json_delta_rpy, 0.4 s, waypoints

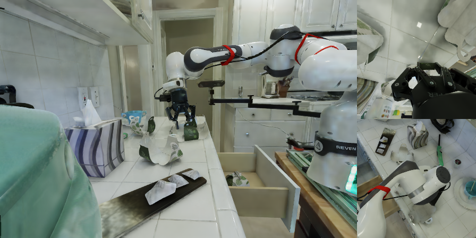R 494 -212 247, -14 31 -94, -91 -42 0, 54. Camera 428 550 450, 11 -97 -21, -99 -11 -2

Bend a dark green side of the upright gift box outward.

{"arm": {"position": {"x": -0.4, "y": 0.9, "z": 1.9}, "rotation": {"roll": 0.1, "pitch": -0.1, "yaw": 0.1}, "grip": 0.43}}
